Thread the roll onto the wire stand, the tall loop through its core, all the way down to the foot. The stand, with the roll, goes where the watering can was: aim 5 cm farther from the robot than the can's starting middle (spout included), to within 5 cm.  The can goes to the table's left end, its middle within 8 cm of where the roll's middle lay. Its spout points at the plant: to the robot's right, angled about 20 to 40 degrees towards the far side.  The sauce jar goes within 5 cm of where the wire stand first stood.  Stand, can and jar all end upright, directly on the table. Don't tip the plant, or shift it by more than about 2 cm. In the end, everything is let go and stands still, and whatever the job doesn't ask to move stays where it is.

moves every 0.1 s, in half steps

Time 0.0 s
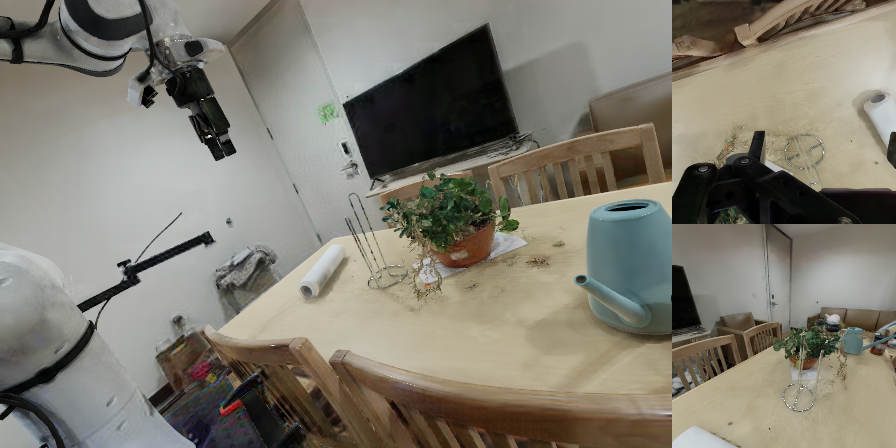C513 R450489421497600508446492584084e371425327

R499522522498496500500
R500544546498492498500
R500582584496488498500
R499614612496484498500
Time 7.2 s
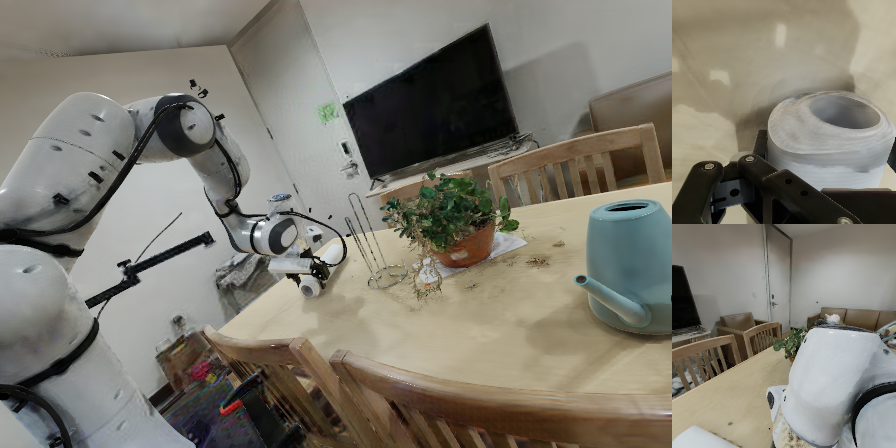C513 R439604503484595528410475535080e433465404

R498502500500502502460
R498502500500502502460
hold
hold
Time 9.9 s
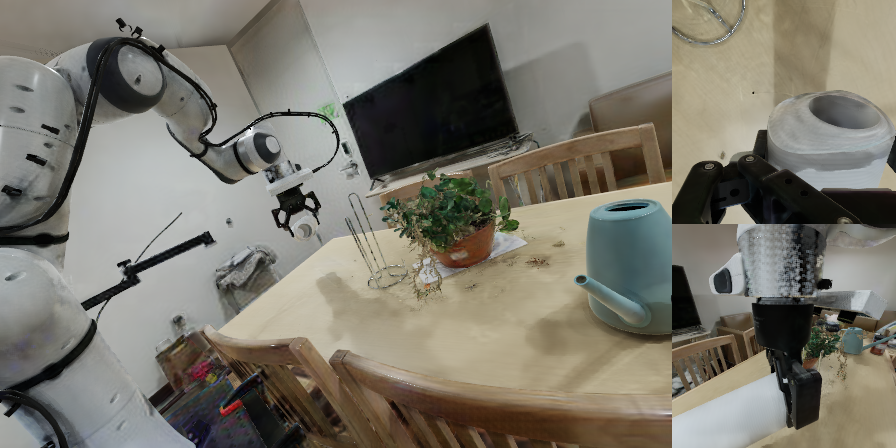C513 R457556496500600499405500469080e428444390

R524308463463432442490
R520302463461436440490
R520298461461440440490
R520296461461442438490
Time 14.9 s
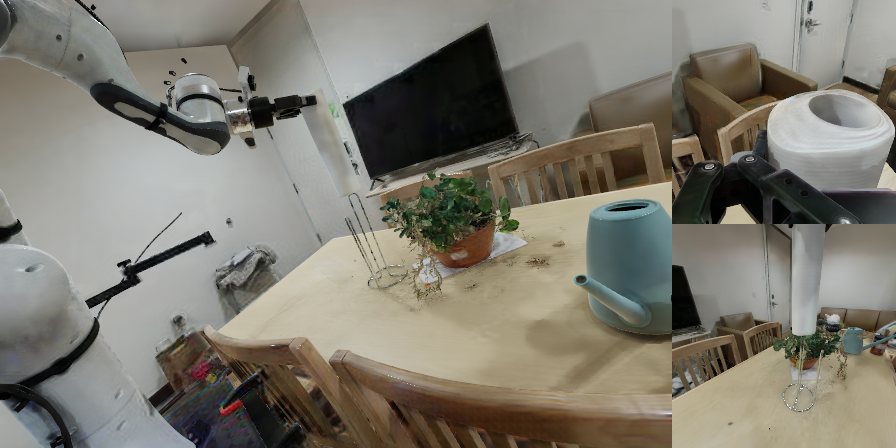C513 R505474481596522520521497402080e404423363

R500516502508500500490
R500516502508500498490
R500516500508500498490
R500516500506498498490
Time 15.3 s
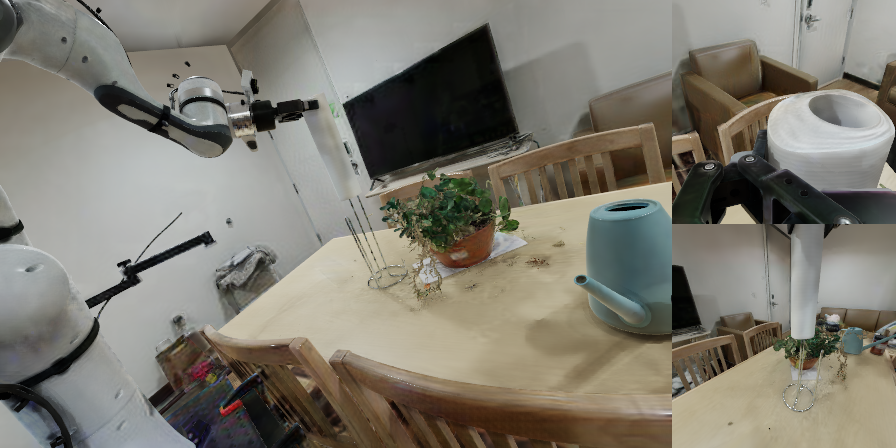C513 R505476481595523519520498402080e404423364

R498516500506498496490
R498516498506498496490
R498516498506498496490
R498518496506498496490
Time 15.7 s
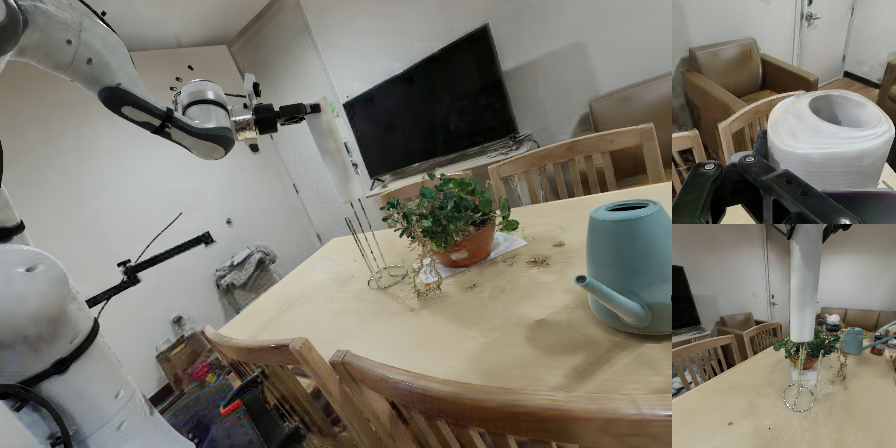C513 R505479482595524519520498402080e405424365

R496520496506498496490
R496520494506498496490
R496514492506500496490
R496508492506500496490
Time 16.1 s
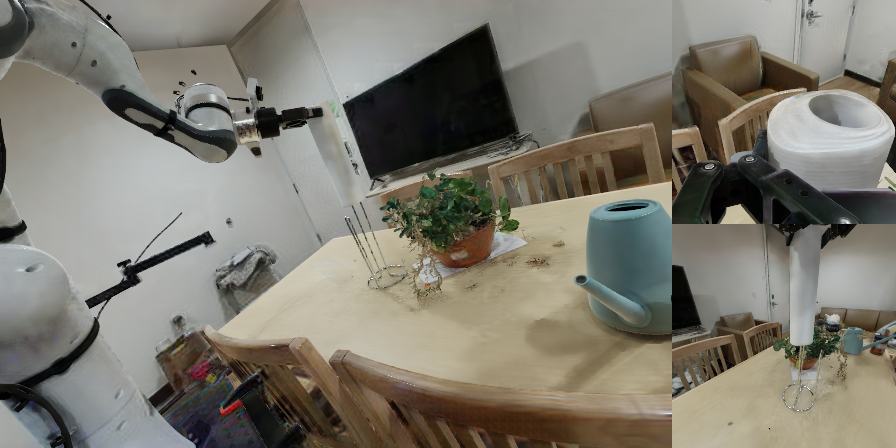C513 R506481482595524520521498402080e406424365

R496502492508500494490
R496500492508500494490
R496498492506500494490
R496500490504500496490
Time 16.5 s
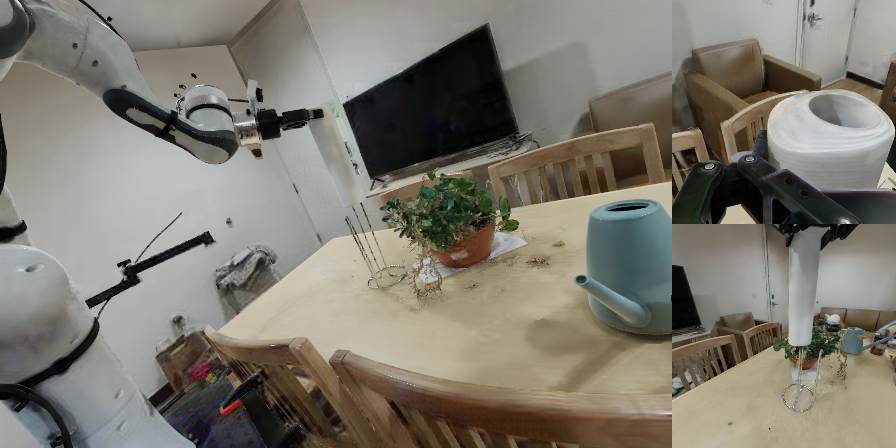C513 R506482482595523521521499402080e406424366

R496498490
R496494492
R496492492
R496492494
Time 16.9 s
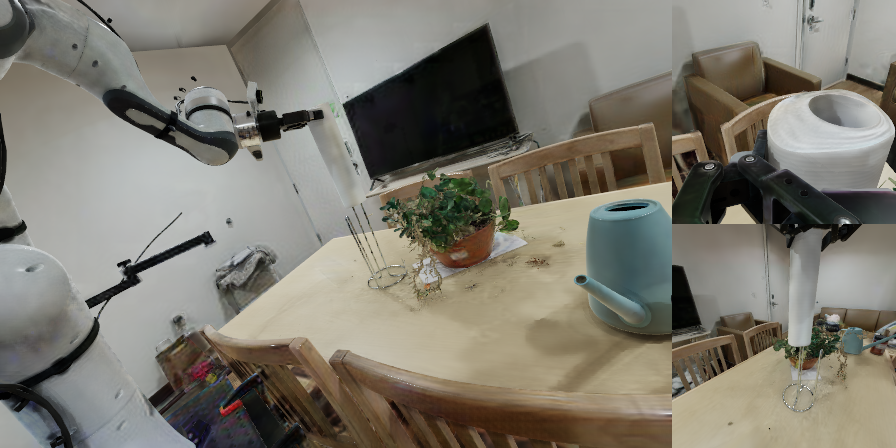C513 R505482482596521520521500402080e406424365

R496494494
R498496496
hold
hold
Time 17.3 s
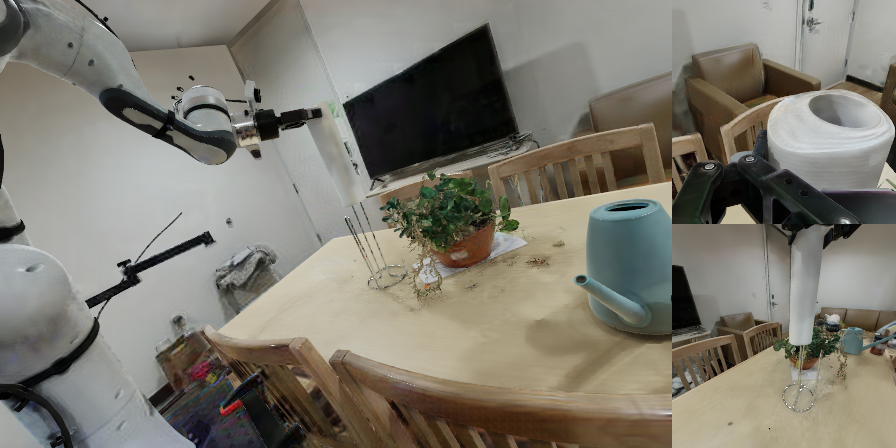C513 R505481481596521520521500402080e405424365

hold
hold
R500526502
R500550502
R500578504
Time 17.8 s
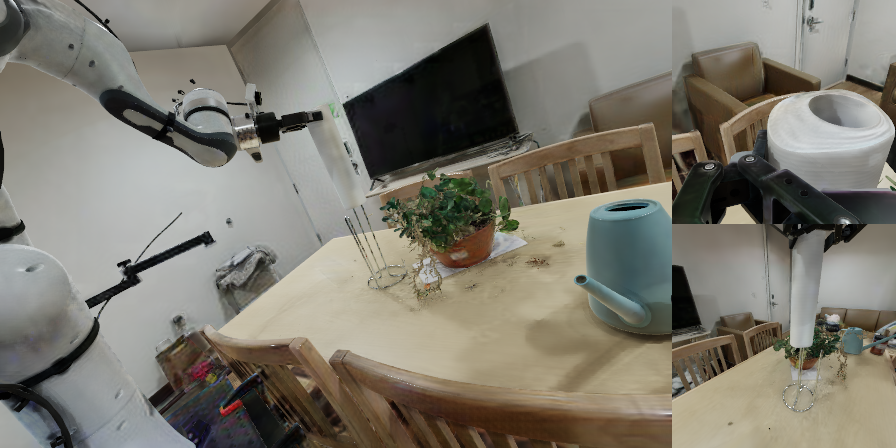C513 R505483480596521521521500402080e405424365

R502596508
R503594512
R503596514
R503596514
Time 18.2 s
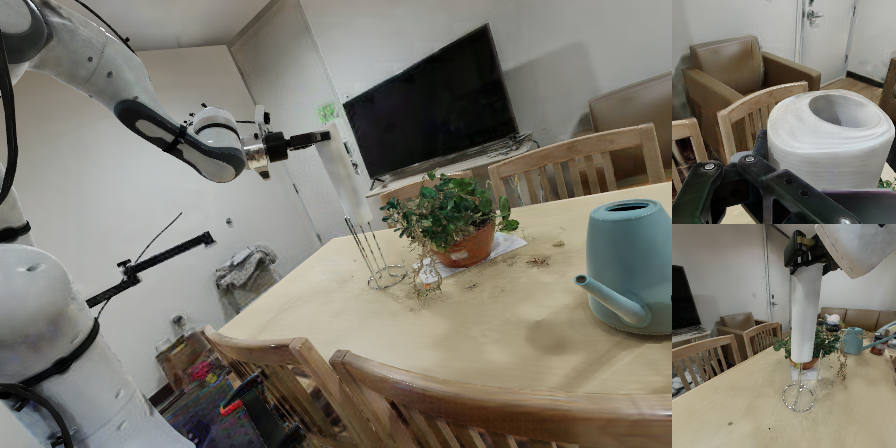C513 R504498480596521520521499402080e408426369

R503598514
R505602514
R505604514
R505604514
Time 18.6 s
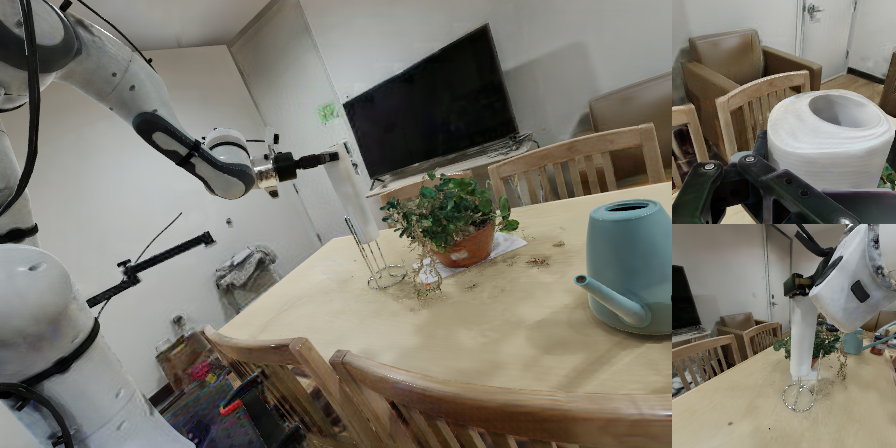C513 R504512480596521521521499402080e412429375

R503604514
R503606514
R505594512
R505588512
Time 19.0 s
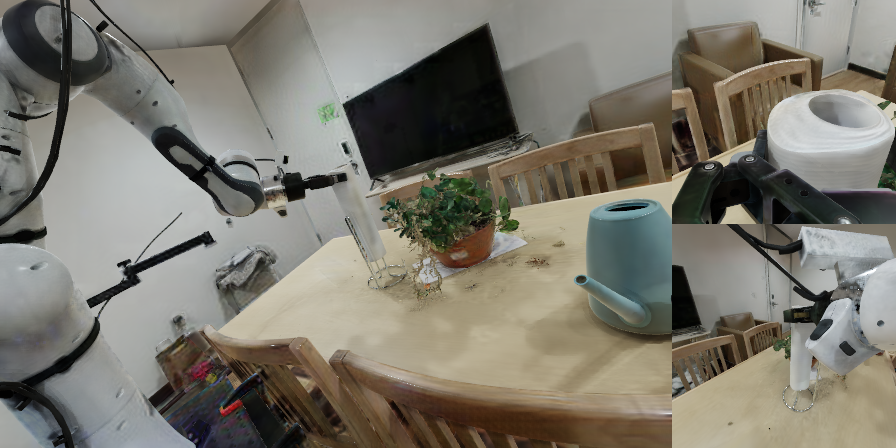C513 R503526480596521521521499402080e416433381

R507576514
R509566514
R509550516
R511542518
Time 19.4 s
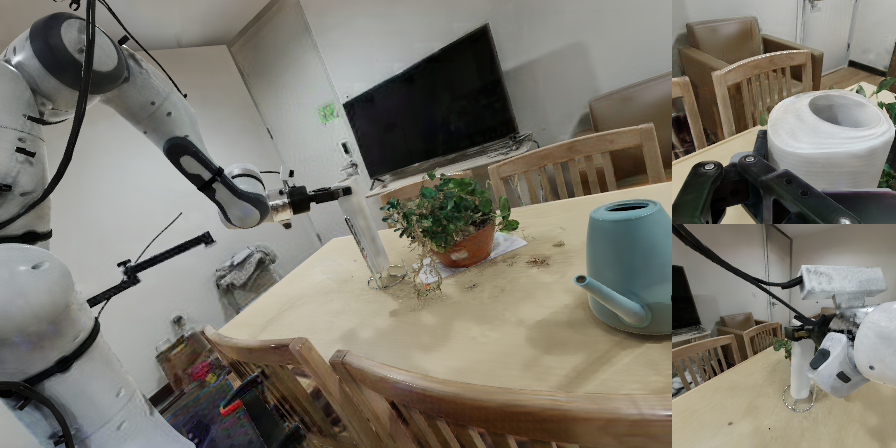C513 R503535480595521521521499402080e418436385

R511536518
R511534518
R511534518
R511532518
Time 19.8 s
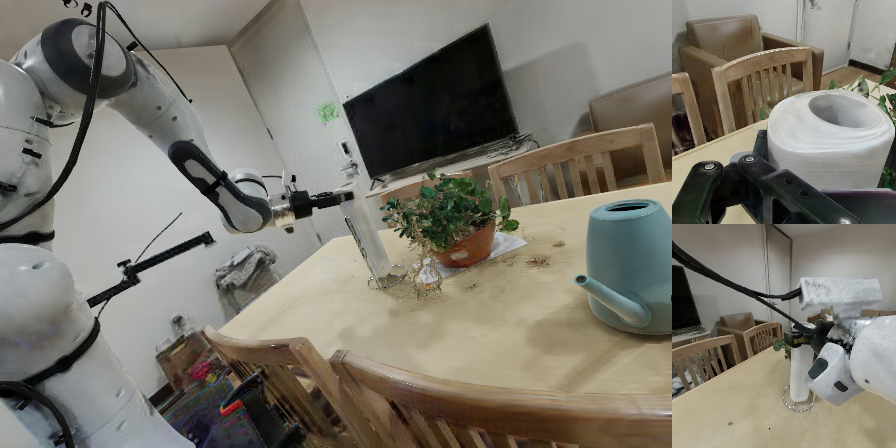C513 R503538480596521521521499402080e419438387

R511530516
R513530515
R513528515
R513524515
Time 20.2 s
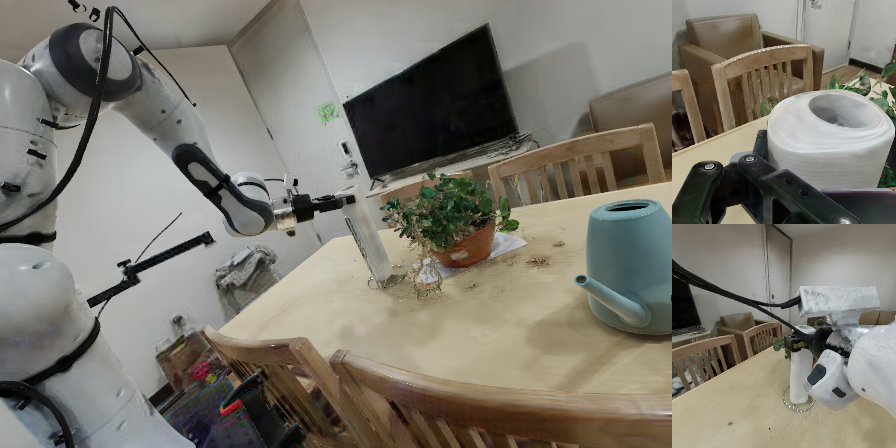C513 R503541480595521521521500402080e420439388

R511518516
R511514516
R511512516
R511512514502500500514
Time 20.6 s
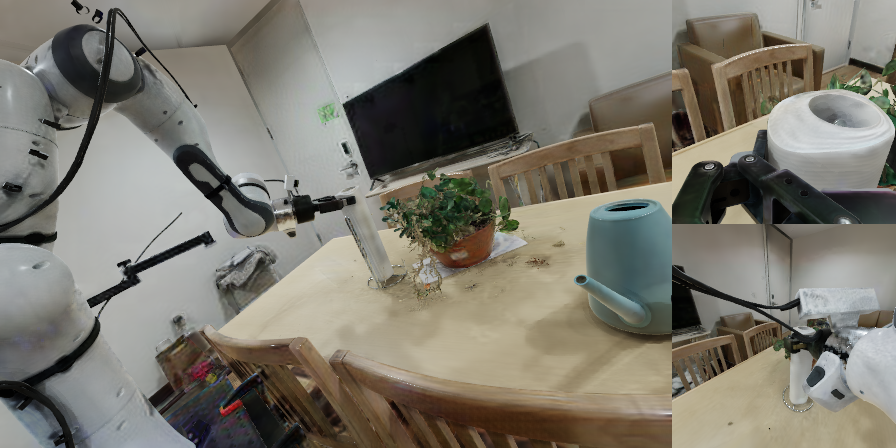C513 R503541480595521521521500402080e420440389

R511512514502500500505
R511512512502500500505
R506510510
R504508506
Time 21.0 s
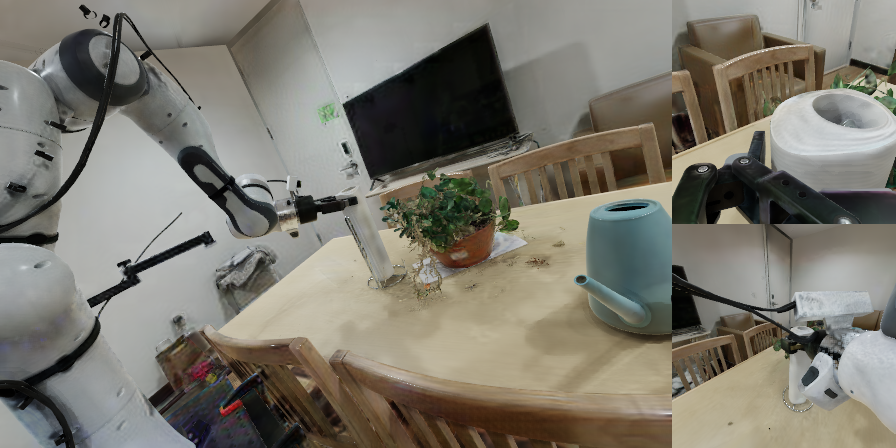C513 R504543482596521521521500402084e421441390

R500504502
hold
hold
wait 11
R480480493
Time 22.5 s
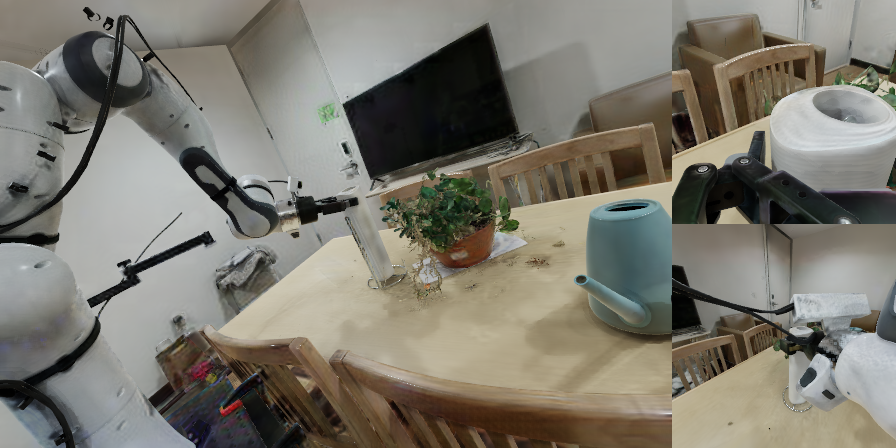C513 R504543482596521521521501402084e421441390

R462462490
R437438483500502502500
R419422473498506502500
R433418437500520508500
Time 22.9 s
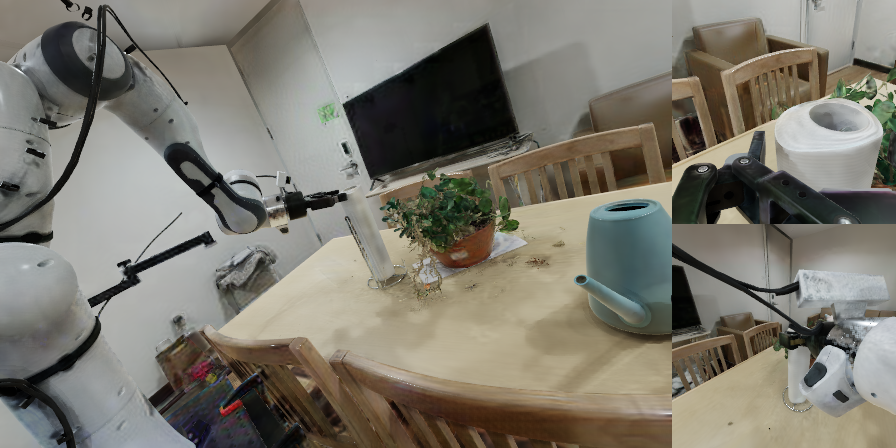C513 R498537483595521522522503402084e417438388

R454420402501530512500
R498440360507546520500
R533456330511558526500
R560478315517566531500
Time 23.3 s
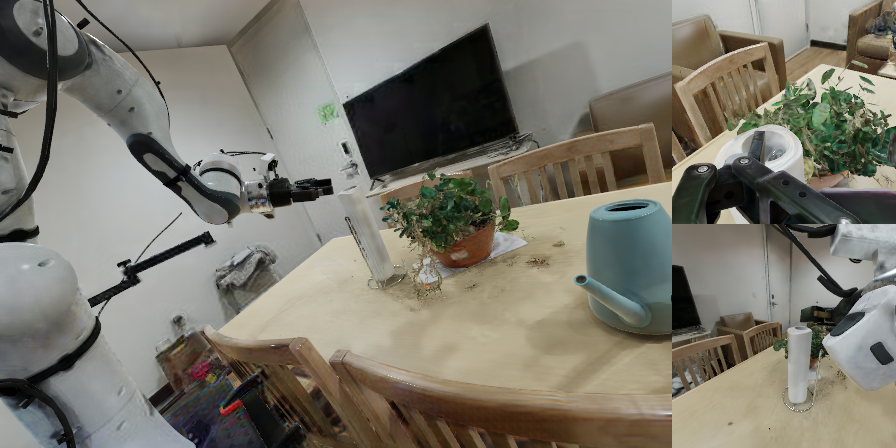C513 R495527468596527505502511401084e411430378

R576492313519570533500
R582508320526568535491
R581520330530566537491
R583532338536564535489
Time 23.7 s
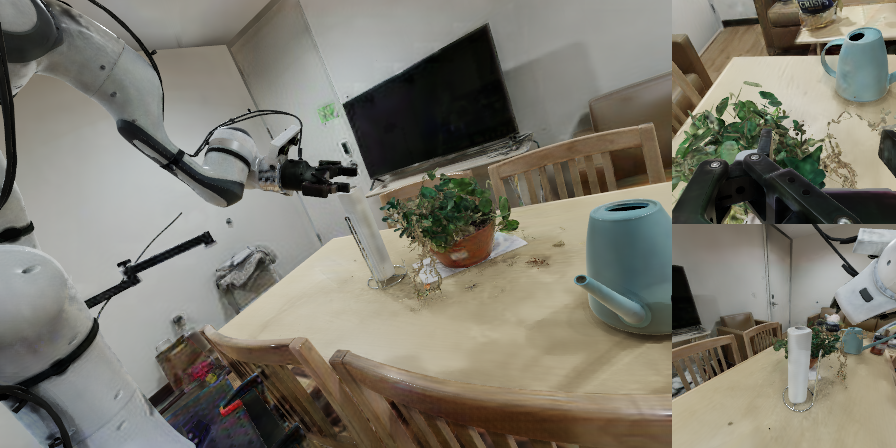C513 R510526436585544471459522412075e411426369

R586540346539564532500
R588548354543564530491
R592552362545564528495
R597558372547566524491
